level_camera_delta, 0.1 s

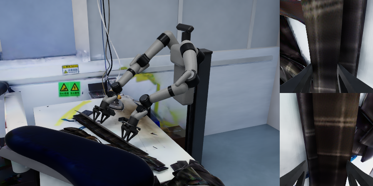R -272 777 1596, -38 86 -35, -63 -52 -58, 59. L -82 780 1364, -40 85 -34, 67 53 52, 36. Camera 837, 0 34 94, 100 0 0

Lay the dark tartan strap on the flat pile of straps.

R495473505499502503501 L499504500509501491464
